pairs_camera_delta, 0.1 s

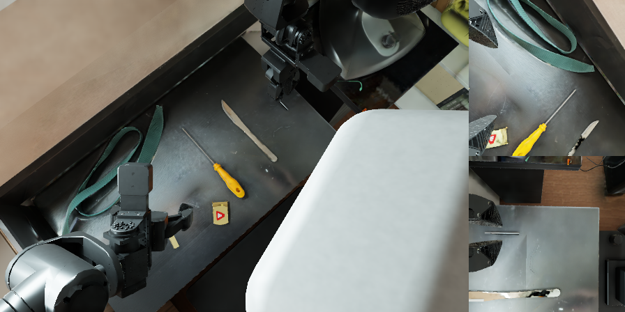R 118 -149 886, 11 37 92, -75 64 -17, 18. L -156 99 764, 0 -21 98, 100 5 1, 92. Camera 877, 0 -24 -97

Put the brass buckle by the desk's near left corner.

R: position x=+0 y=+0 z=+0 rotation rx=+0.0 ry=+0.0 rz=-0.1 grip=+1 | L: position x=+46 y=+8 z=+22 rotation rx=-5.5 ry=+1.1 rz=-1.8
